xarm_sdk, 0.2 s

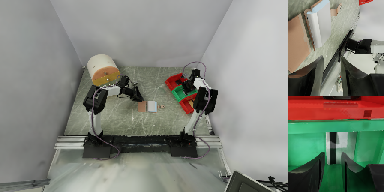R 419 -407 46, 40 3 -92, 42 -90 15, 27. L 312 -3 85, -3 -90 -44, 0 -44 90, 24. Camera -188 9 956, 52 -3 -85, -1 -100 3
right.set_servo_cartesian([418.9, -407.3, 46.4, 170.6, -21.6, 28.6])
right.set_gripper_position(265)
left.set_servo_cartesian([312.2, -2.7, 85.2, 116.3, 0.9, -1.8])
left.set_gripper_position(237)

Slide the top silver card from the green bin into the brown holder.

right.set_servo_cartesian([416.4, -408.1, 34.3, 170.7, -20.1, 28.0])
right.set_gripper_position(254)
left.set_servo_cartesian([312.1, -2.7, 85.2, 116.3, 0.8, -1.8])
left.set_gripper_position(235)
